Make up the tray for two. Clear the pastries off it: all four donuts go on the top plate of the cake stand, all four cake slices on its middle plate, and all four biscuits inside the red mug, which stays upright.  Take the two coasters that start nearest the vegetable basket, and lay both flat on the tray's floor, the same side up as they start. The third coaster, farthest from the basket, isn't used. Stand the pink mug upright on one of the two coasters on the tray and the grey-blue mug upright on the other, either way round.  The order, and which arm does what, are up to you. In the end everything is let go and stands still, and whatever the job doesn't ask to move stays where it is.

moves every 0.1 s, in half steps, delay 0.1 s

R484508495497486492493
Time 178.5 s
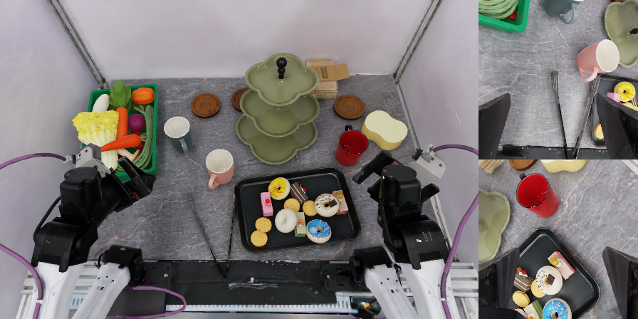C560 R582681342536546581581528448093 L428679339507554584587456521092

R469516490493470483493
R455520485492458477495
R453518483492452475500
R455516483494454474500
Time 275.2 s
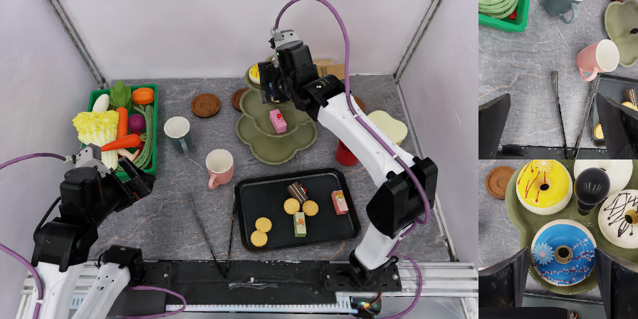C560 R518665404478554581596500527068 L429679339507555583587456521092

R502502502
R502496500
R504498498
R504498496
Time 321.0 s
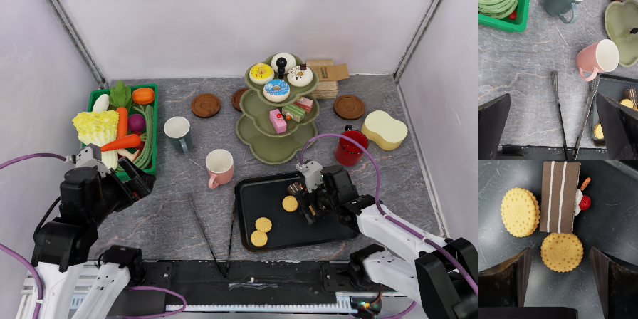C560 R542730345461578549579502561064 L429679339508555583587456521092

R496512500
R496506502
R496504500
R496504498
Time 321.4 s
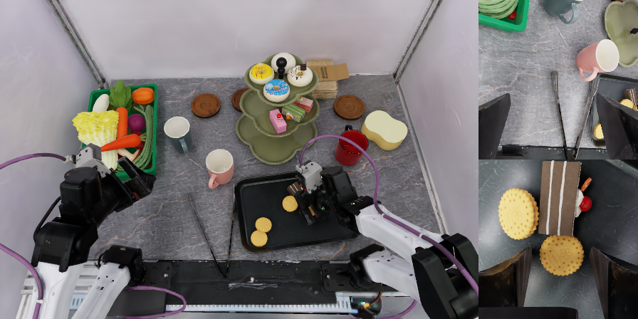C560 R542731346461577550579501561064 L429679339508555583587456521092

R498504496
R498504496
R498504496
R498504498
R498504496
R500504496
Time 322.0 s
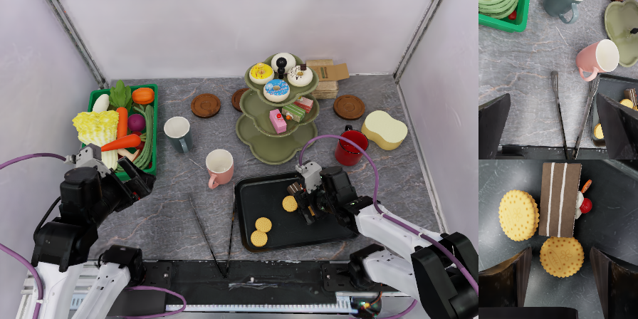C560 R542732346460577550579501561064 L429679339508555583587456521092

R500504494
R500502494
R500504494
R500502496498500498466
R502504496498500498466
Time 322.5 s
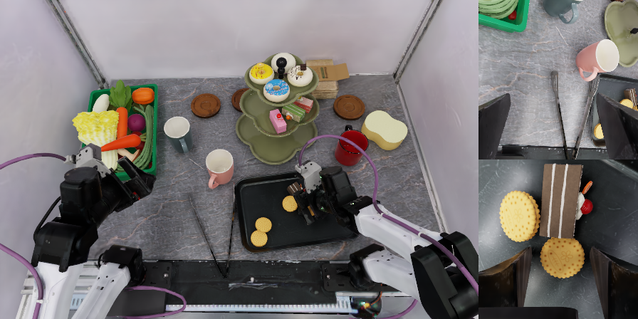C560 R542732346460577550579501561060 L429679339508555583587456521092

R502502496498500498475
R504502496498502498485
R504502496498502498485
R502502496498502500485
R511494485500500500490
R520484475502498502490
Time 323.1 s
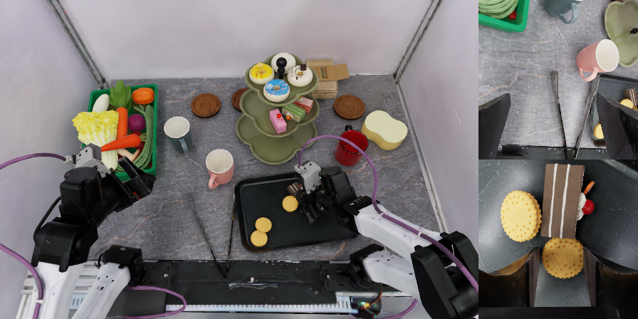C560 R542732346460577550579501562046 L429679339508555583587456521092

R526470466498500500490
R524456468494500500490
R511428491494500498490
R497396516498498500490
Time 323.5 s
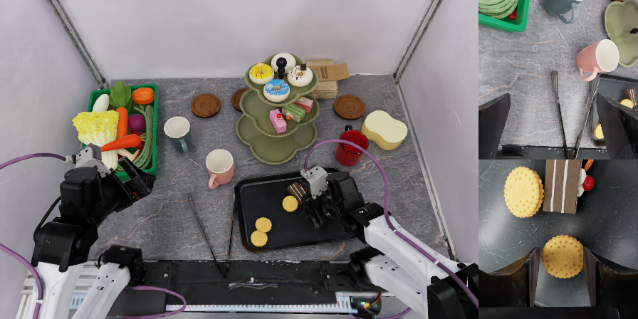C560 R546728340461578549579501561046 L429679339508555583587456521092

R488404529
R490436523506498502490
R497476508
R500488504
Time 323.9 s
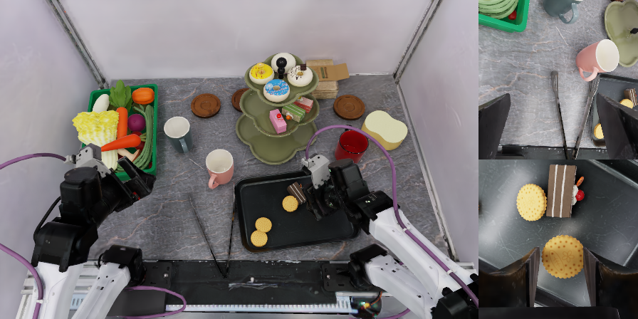C560 R545718342461578548579501561046 L429679339508555583587456521092

R497482512
R495480516506498504490
R493480518508498505490
R493480516508498505490
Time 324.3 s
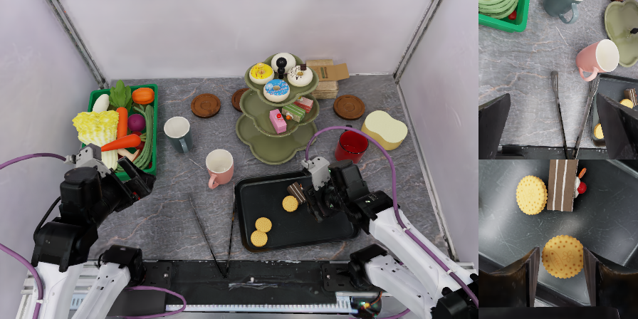C560 R545718342462579548579502561046 L429679339508555583587456521092

R493482514506498502490
R495488510506498502490
R495492508
R498498504
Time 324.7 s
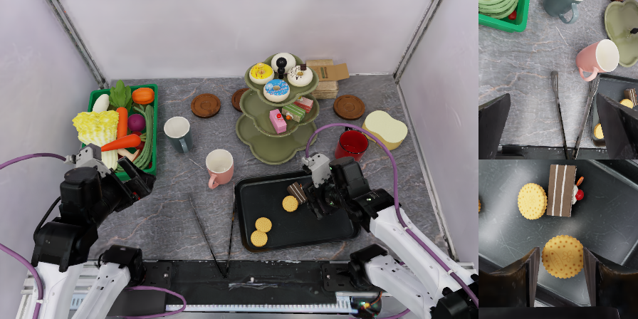C560 R544716343460578549579501562046 L429679339508555583587456521092

hold
hold
hold
hold
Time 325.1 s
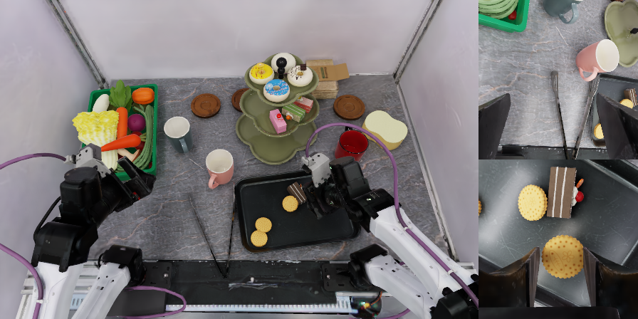C560 R544716343460577549578501562046 L429679339508555583587456521092

hold
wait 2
R502504498
R519496519494496496490
R537488543489490491490
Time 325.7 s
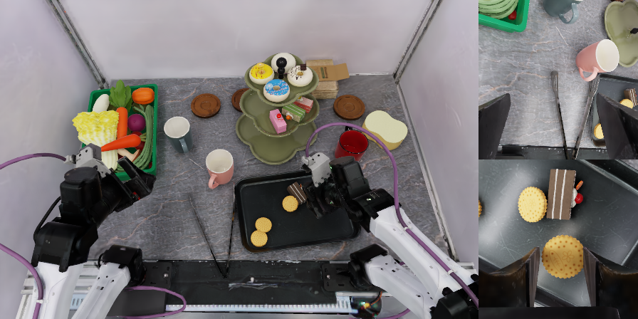C560 R544715344460577550578501562046 L429679339508555583587456521092

R541482549487488491490
R541478553485488491490
R537480543485488491490
R539478541485492491490
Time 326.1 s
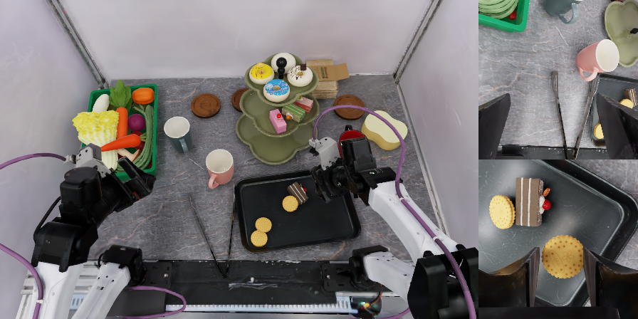C560 R552713355464582544579501562046 L429679339508555583587456521092

R547476549483496491490
R549480547479498491490
R547482541477498490490
R545482541478500493490
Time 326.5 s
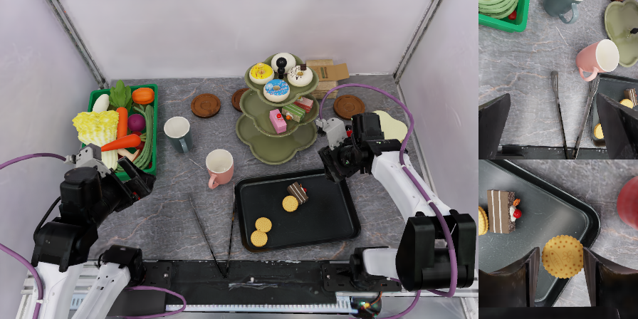C560 R560709367469586541580500560046 L429679339508555583587456521092

R543482539478500493490
R545482543476500492490
R545484547478500493490
R545486547480502493490
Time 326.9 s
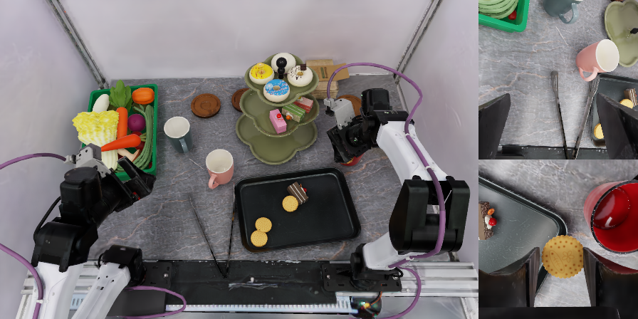C560 R567705379472588537581501559046 L429679339508555583587456521092

R543490541482502493490
R534494524484502493490
R531498518484500493490
R529504512484500493490
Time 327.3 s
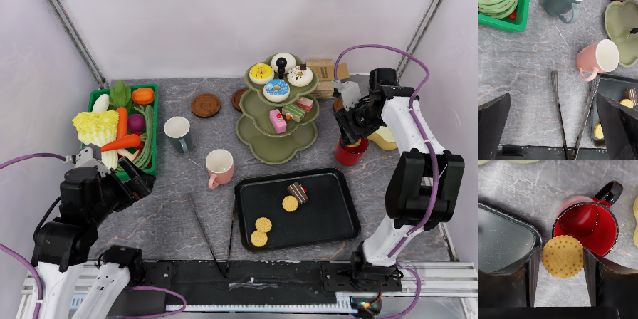C560 R572703388474590536582501558046 L429679339508555583587456521092

R527504512484502493490
R526506508484502493490
R522506501484502495490
R518504497486500495490
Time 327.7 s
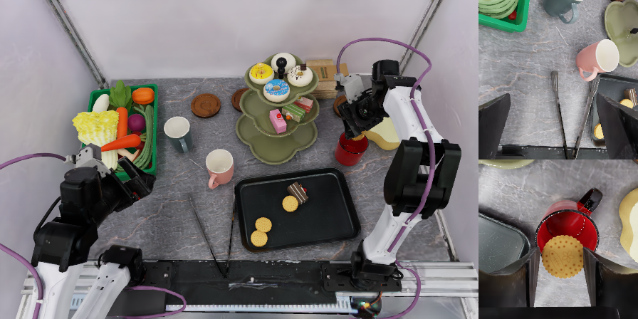C560 R575703394475591534582501557046 L429679339508555583587456521092

R516504495486502495490
R517506493486502495490
R515504493486502495490
R516506495486502495490
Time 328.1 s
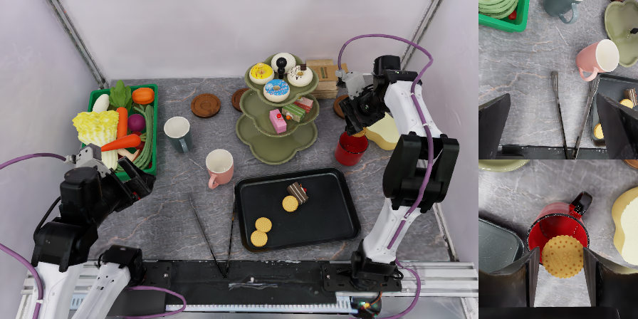C560 R577703396476591533582500557046 L429679339508555583587456521092

R513506489488500497490
R509506485488500497490
R507506478488500497490
R503504480488500497490
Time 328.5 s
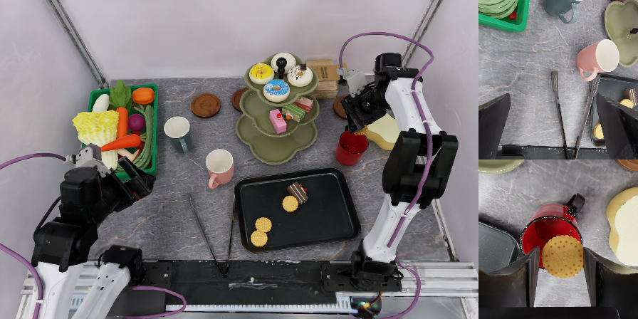C560 R578703397477592533582500557046 L429679339508555583587456521092

R503504480490500497490
R503504482490500497490
R503506484490500497490
R503504488492502497490
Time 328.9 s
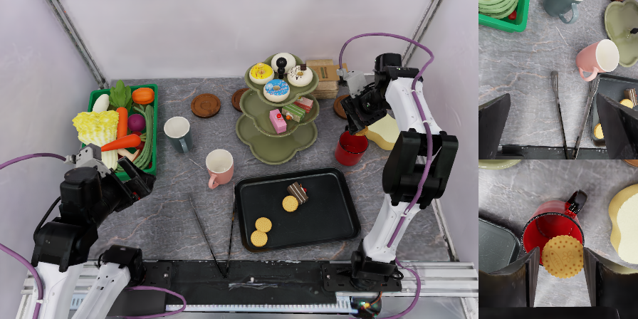C560 R579703396477593530582502557046 L429679339508555583587456521092

R503504492
R500502496
hold
hold
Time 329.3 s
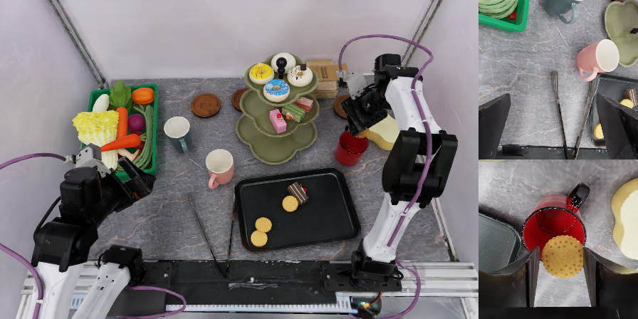C560 R579703395479594528582502557046 L429679339508555583587456521092

hold
R492524495504500502490
R485548491506500502490
R487548491
R488542495508500503490
